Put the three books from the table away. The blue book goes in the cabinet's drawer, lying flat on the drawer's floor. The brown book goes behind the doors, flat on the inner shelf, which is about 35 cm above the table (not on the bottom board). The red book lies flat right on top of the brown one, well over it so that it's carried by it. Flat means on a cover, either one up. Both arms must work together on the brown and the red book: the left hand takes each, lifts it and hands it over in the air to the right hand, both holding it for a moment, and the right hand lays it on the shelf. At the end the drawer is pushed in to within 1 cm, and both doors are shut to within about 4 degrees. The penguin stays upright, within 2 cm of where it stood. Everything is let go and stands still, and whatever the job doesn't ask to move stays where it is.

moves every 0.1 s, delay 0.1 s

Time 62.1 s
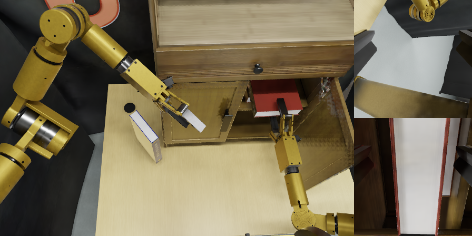C563 R583710368497500600499600500079e650692263 L510663323570557457533421449079e404649327

R500499485
R500499486
R500500488
R500500491
R500481489
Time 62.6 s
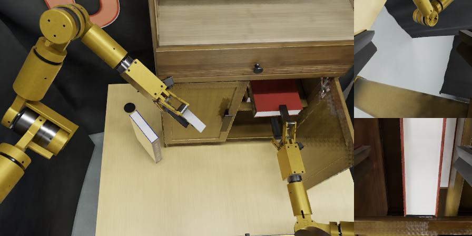C563 R583709362497500600499600500079e651692260 L510663323570557457533421449079e404649327

R500462486
R500476492
R500496498
hold
hold
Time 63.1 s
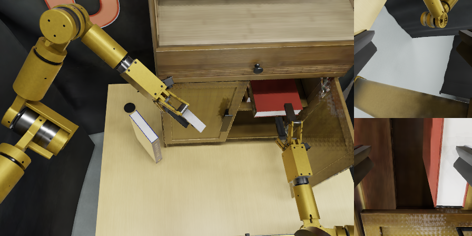C563 R583699358497500600499600500079e652691261 L510663323570557457533421449079e404649327

R499501515e498501507
R498503549e494502524
R501497574e491501537
R504489562502502501500e492499532
R503490529e495500516
R500494507
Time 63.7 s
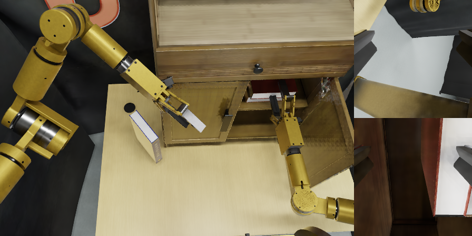C563 R584700382498500600498600500079e650691269 L510663323570557457533421449079e404649327

hold
hold
hold
R502502497e500501498
R507508489501502499500e499503490
R513516477501504499500e498506480
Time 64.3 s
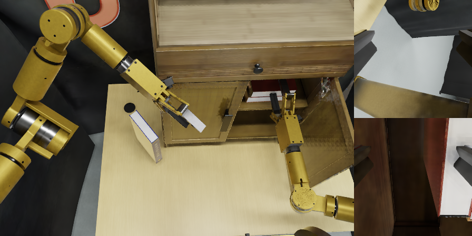C563 R584699381498499600498600501079e649691268 L510663323570557457533421449079e404649327

R516523463501505499500e497507469
R517525450502505498500e497507459
R515526438503504498500e497504451
R512524426503502498500e497500445
R506520418503500498500e497496442
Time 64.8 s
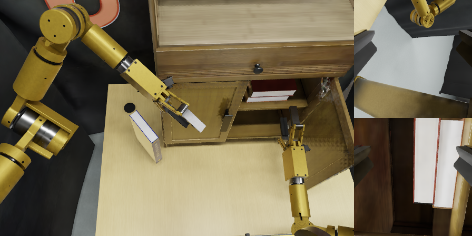C563 R593709353506491599501600509079e648693247 L510663323570557457533421449079e404649327

R499514412503498499500e496491441
R493508408502495500500e496486441
R489502409501493502500e497481444
R486497415500493503500e495479449
R485494424499493503500e495478456
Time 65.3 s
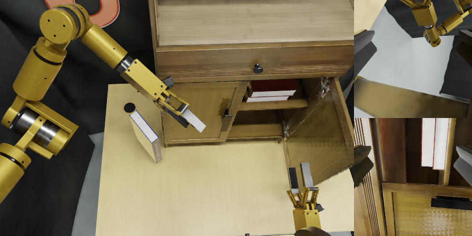C563 R589709307497484599496599516079e646687220 L510663323570557457533421449079e404649327

R487493437499493503500e496479464
R490493453499494503500e497483474
R494496472499497502500e498489485
R498499490e499496494
R500500498
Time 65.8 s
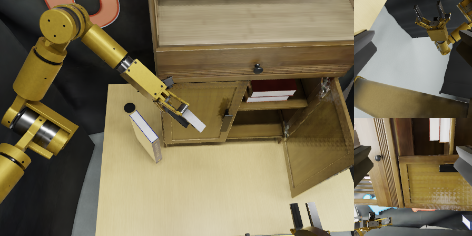C563 R584706286490484598491598515079e645679207 L510663323570557457533421449079e404649327

hold
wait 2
R502501499499499500500e504498501
R508501500499498499500e512496505
R516501500500495499500e522492511
R523501500499493499500e532488518
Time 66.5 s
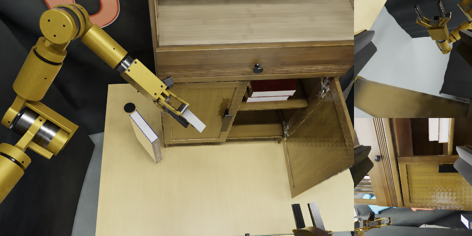C563 R587706286488485598490599514079e648678209 L510663323570557457533421449079e404649327

R529501501498491497500e539483524
R533499504498489497500e544477531
R536496508498488497500e546473538
R536494511498487496500e545469545
R535492514497486495500e542464552
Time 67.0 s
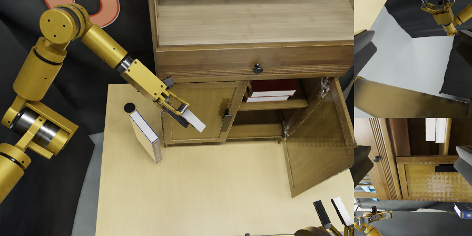C563 R604705289471489595492599509079e668667224 L510663323570557457533421449079e404649327

R533489518496485495500e537460557
R529487521496486496500e530458559
R524485524496486495500e522459560
R519485525495487495500e514459561
R514485524495488495500e507461558
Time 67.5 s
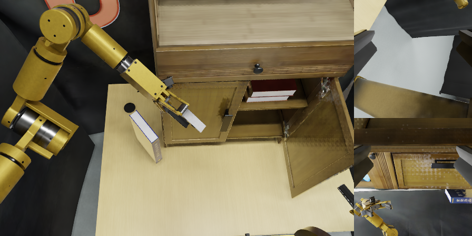C563 R620698301447500585498600499079e684645255 L510663323570557457533421449079e404649327

R509486523496489495500e501465552
R505488521497490496500e497470546
R502489518497492497500e495476537
R500491515498494497500e495482528
R500495509499496498500e496490517
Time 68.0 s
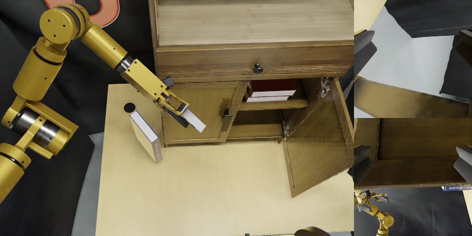C563 R623692311435508575505600494079e684632276 L510663323570557457533421449079e404649327

Re498498506
hold
hold
hold
hold
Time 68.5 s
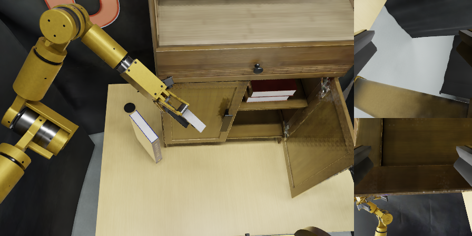C563 R623692312434509574506600493079e683630279 L510663323570557457533421449079e404649327

R497501500e501501498
R491503500500499503500e501503496
R483505503500498505500e502507492
R474509504500497506500e502509490
R465509507500496508500e503513487
R459509510501495509500e502516486
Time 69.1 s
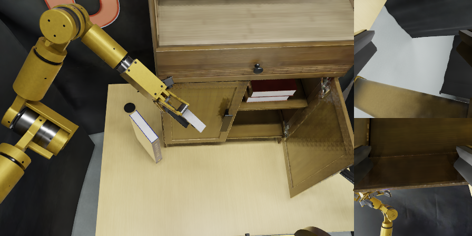C563 R612696313429504571497600491079e684633276 L510663323570557457533421449079e404649327

R453508513503494508500e502520484
R449505517504493507500e501522484
R446502520505493506500e499524485
R447499525506493504500e497526487
R448497530507493503500e495528488
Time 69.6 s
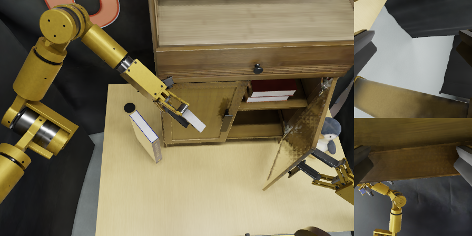C563 R584701320420493559487599494079e684644269 L510663323570557457533421449079e404649327

R452493535509495501500e493529491
R457491541510497498500e491530493
R464487546511499497500e491528495
R472484548511502497500e489527498
R479483551510504496500e489525500
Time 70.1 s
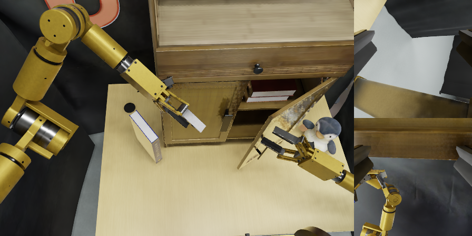C563 R562698341416488553491599509079e680658265 L510663323570557457533421449079e404649327

R485480550509504496500e490521501
R492479545508505497500e491518502
R497480537507505498500e492514502
R499484528505504499500e494510502
R500490517503503499500e496506501
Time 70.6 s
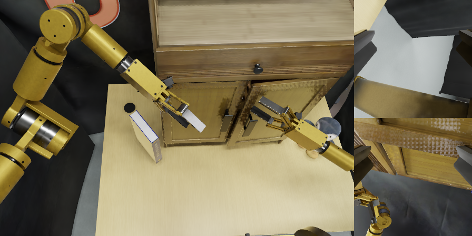C563 R557691361419486558498598521079e676667266 L510663323570557457533421449079e404649327

R500495506e499502500
hold
hold
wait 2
R499498499498500504500e497505498
R498490494495500514500e490515493
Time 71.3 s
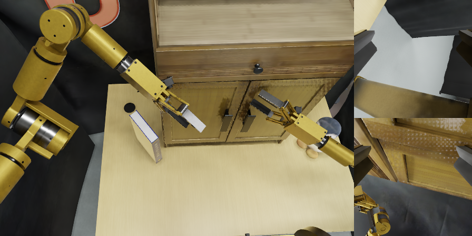C563 R557689364421485559498598522079e673671265 L510663323570557457533421449079e404649327

R497480490491501526500e481527488
R497472488489501536500e472536486
R498467486488500542500e463541488
R500467485489500544500e456541490
R502467485491499543500e453538494
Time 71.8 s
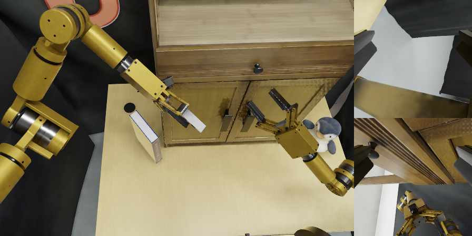C563 R557675357439454565443582505079e662683260 L510663323570557457533421449079e404649327

R501475486493498538500e455532498
R500482488495499530500e461524500
R498490494497499518500e475514501
R498496498499500507500e489506501
hold
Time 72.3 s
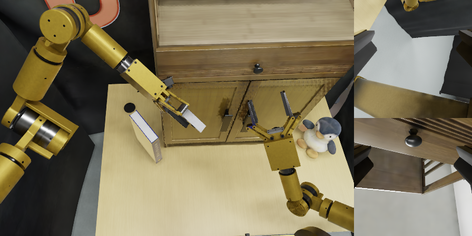C563 R558664352468436570409542497079e644696260 L510663323570557457533421449079e404649327

hold
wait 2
R495489515e499500512
R484468541e494499532
R481460543e492499535
R491474519e495499519
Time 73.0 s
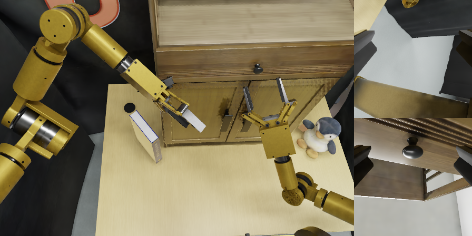C563 R554654364469436570409541497079e642696265 L510663323570557457533421449079e404649327

R498491503
hold
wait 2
L499504501499500501500e499499500
L495514504498497506500e497496502
L489526508498493514500e495492503
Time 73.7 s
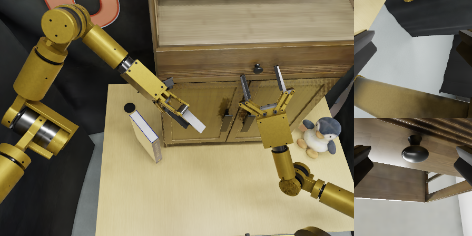C563 R553653365469435570409541497079e641696269 L509665323569558457535421450079e403648327

L481538514497490519500e493487505
L474547519496487523500e490485506
L464553525496483527500e489482506
L455555530497479529500e488481506
L447555535498477530500e487481506
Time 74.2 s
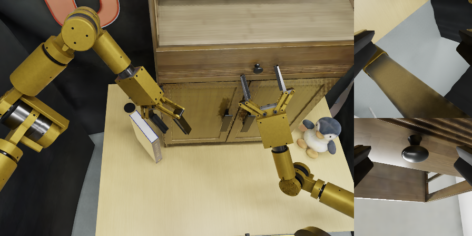C563 R553653365469435570409541497079e641696269 L493692333546583468580445474079e398640330

L440552537498475529500e488481505
L435546537499474527500e487484504
L434540535501475525500e488486503
L438532531501477522500e490487503
L446523525501481517500e492489502
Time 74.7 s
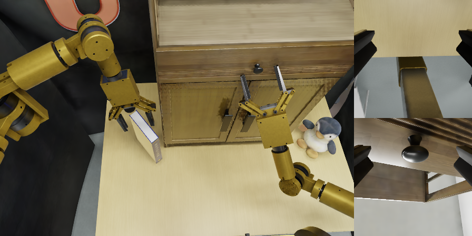C563 R553653365469435570409541497079e641696269 L460715351513597480598491519079e393632332

L458515518502485513500e492493502
L474508511501491508500e495496501
L490503504501497502500e498498500
hold
hold
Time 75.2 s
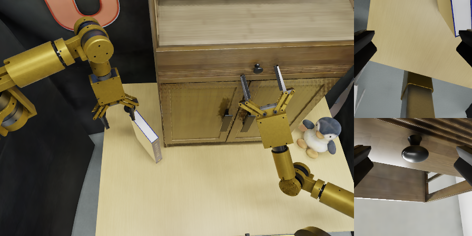C563 R553653365469435570409541497079e641696269 L448719356504599484594502533079e391629332

hold
hold
L503503501500499501500e505498500
L510510504501496501500e511495499
L518517508504493501500e516493498
L520523512506491502500e521490497
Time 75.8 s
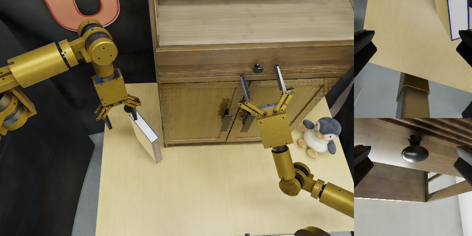C563 R553653365469435570409541497079e641696269 L452724358504599486592501540079e395628332

L519526517507489503500e525489496
L516525523508488503500e526489495
L512522524508489502500e522491495
L507516522508491501500e515493496
L503509515505495500500e508495498
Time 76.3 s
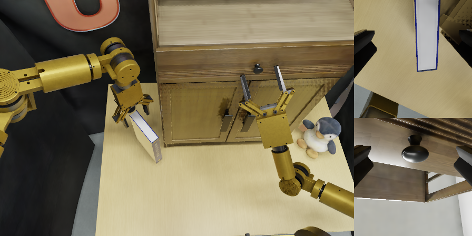C563 R553653365469435570409541497079e641696269 L461736369503600501581497559079e405624330

L499503506e504498499
hold
hold
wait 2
L500506501
L500512501
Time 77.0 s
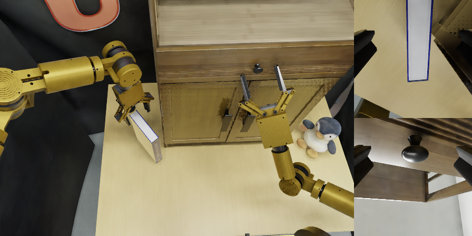C563 R553653365469435570409541497079e641696269 L461737372503600503580495560079e407623329

L501514501
L501515501
L501515500
L500513500
L500512500
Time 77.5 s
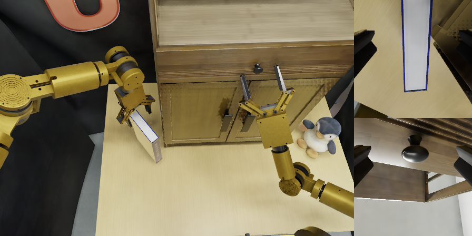C563 R553653365469435570409541497079e641696269 L461744372503600503580496560079e409628329

L501514500
L501514501
L501513500
L500513500
L500512500
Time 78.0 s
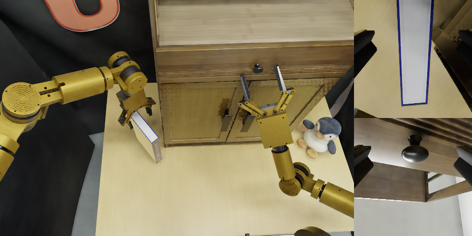C563 R553653365469435570409541497079e641696269 L462750373503600503580496560079e412633327

L501509499
L501508499
L500508500
L500507500
L501507500
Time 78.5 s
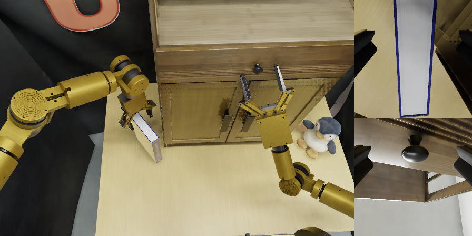C563 R553653365469435570409541497079e641696269 L462754374503600503580496560079e414637326

L501506500
L500506499
L500505500
L500505500e508507494
L501505499
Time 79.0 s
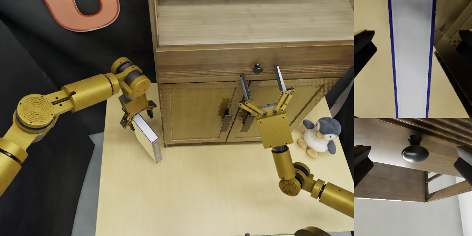C563 R553653365469435570409541497079e641696269 L462757375504600503580495560079e416640324

L501504499e508505495
L500503500
L500503500e507505495
L500503500e507506495
L500503499e508506494
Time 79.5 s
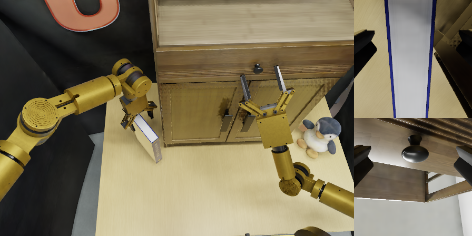C563 R553653365469435570409541497079e641696269 L462759375504600503580495560079e418642323

L501503499e508505494
L500503500e510505493
L500503500500500501500e510506493
L500502500e510506493
L503503498
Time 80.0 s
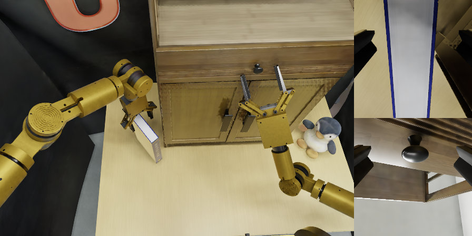C563 R553653365469435570409541497079e641696269 L462760375503600503580496560079e421644321

L501503499
L500503499
L500502500
hold
hold
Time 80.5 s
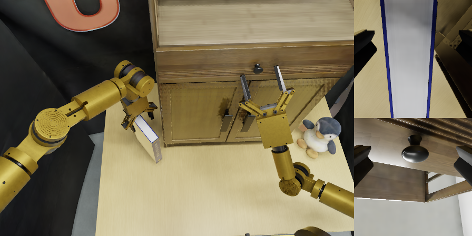C563 R553653365469435570409541497079e641696269 L462761375503600503580495560079e423646319

hold
hold
R500500500500500500460 L499501499500500500460
R500500500500500500460 L499501498500500500460
R500500500500500500460 L498500498500500500460
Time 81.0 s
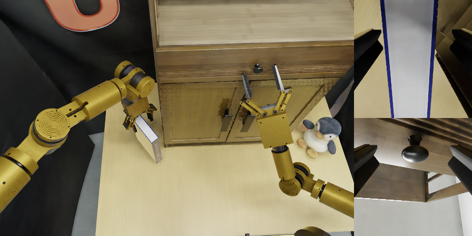C563 R553653365469435570409541497051e641696269 L462762374503600503580496559049e423646319

R500500500500500500460 L497499499500500500460
R500500500500500500466 L498499500500500500465e489493508
R500500500500500500480 L498499501500500500465
R500500500500500500480 L500500501501500500465
R500500500500500500480
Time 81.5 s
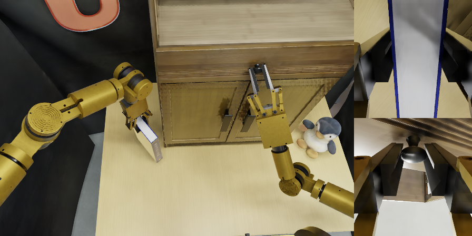C563 R552653365468436570409542497021e641696269 L462762373502600502581497559035e420644321

L499499501
hold
Le503502498
Le503502498
Le503502498
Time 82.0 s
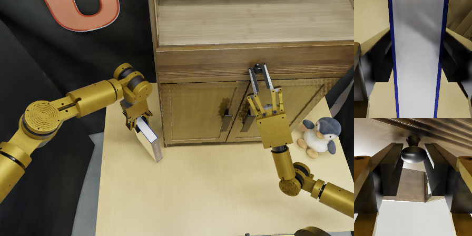C563 R552653365468436570409542497021e641696269 L461762373502600503580497559035e418643322

Le504502498
Le504501498
Le504502497
Le504502497
Le504502497
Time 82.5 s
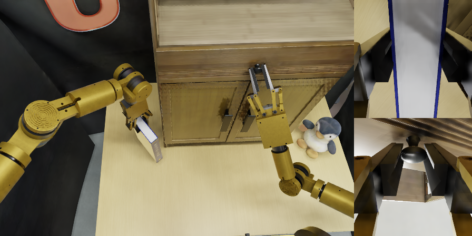C563 R552653365468436570409542497021e641696269 L461762373502600503580497559035e418642323

Le505502497
L500492500e497494503
L500484500e492486507
L499467501
L498454502
L499448500500502499490
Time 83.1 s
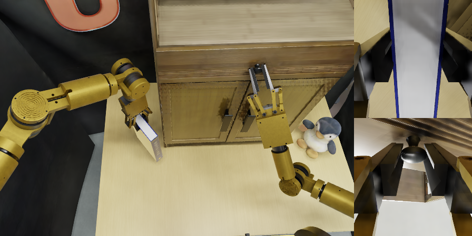C563 R552653365468436570409542497021e641696269 L461750372502600502580497560035e411633327

L500446498501503498490
L501447491502506497490
L502448484502509497490
L502449481502509496490
L504450479502510495490
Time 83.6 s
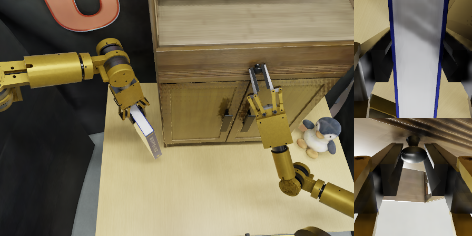C563 R552653365468436570409542497021e641696269 L462724364507600503586492550035e398613330

L503450478502510496490
L503450478502510496490
L504450478502510495490
L504450479502509495490
L504451478502510496490
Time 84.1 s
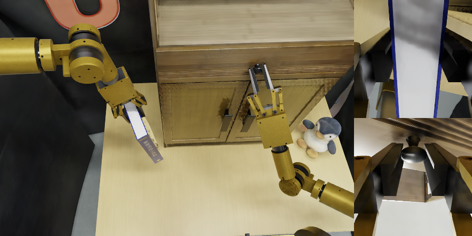C563 R552653365468436570409542497021e641696269 L464701353515599504592485535035e386598329

L505451478502510495490
L505450478502510495490
L504450478503510495490
L510451482503508493490
L514452487502507491490
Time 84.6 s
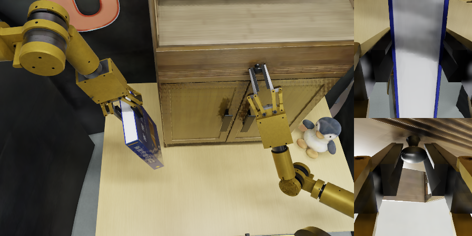C563 R552653365468436570409542497021e641696269 L467673339525597503596475516035e377587324

L521453494502505487490
L526453499502502484490
L527453501501502483490
L528454502501502483490
L529455503501501482490
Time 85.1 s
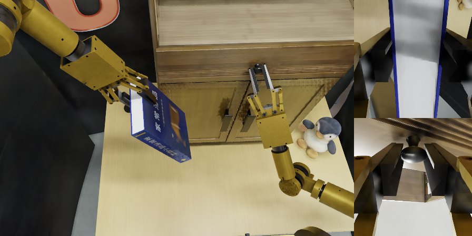C563 R552653365468436570409542497021e641696269 L480649338551586504586449508035e368585322

L528455502501502482490
L527455502501502483490
L528455502501501483490
L528455502501501483490
L527456502501502483490
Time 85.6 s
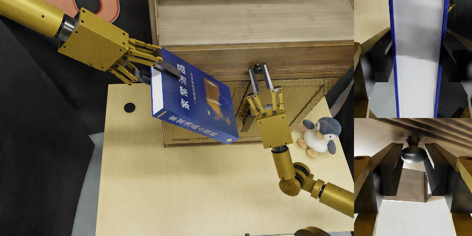C563 R552653365468436570409542497021e641696269 L495627338574567503567426505035e363588323

L526458501501502483490
L526460501501502484490
L518471501501501489490
L511482500500500493490
L505491500500501497490
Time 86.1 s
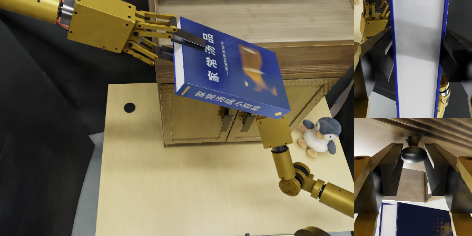C563 R552653365468436570409542497021e641696269 L508607339590544502544410501035e362593325

L501498500
hold
hold
hold
R500500493501500500490e502500498
R501500474505499499490e503501490
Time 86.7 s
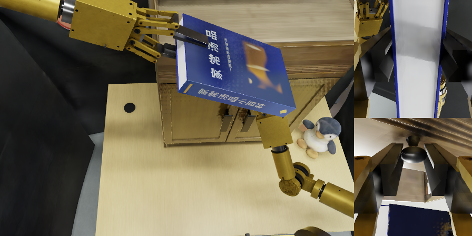C563 R552653364468435569409541497021e642696267 L508606339590544502544410501035e363594325

R501500450509498499490e505501479
R501502430512496499490e505502471
R500503416513494500490e506500467
R500503411512492500490e506499466
R500503416510491501490e507497468
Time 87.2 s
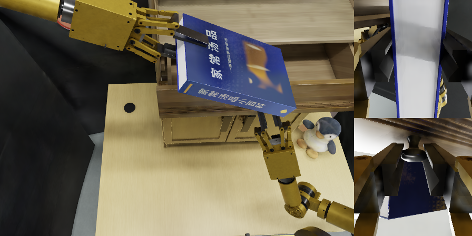C563 R553653325462422550410543498020e644696256 L508606339590543502543410501035e363594325

R502502432507492501490e505497474
R502501458504495501490e504497484
R501501484e501499493
hold
hold
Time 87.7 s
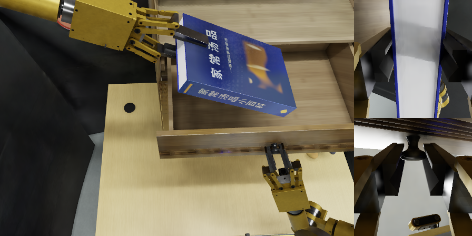C563 R553653305459418539410542495019e646695248 L508606339590543502543410501035e365595326

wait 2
L512506505499499499490e508502503
L542522516498499498490e531509510
L574547522498499497490e558520515
L593569517499500497490e575531514
L594579503500501498490e579538507
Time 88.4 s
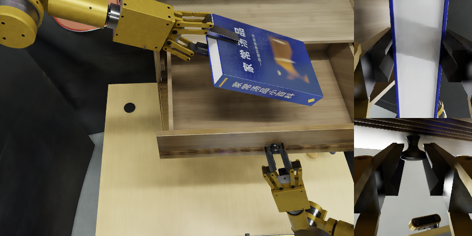C563 R553653305459418539410542495019e646695248 L535620349593537504537407503035e380600329

L580570489501502498490e569537499
L551547483e545526496
L521522487e519511497
L505505495
hold
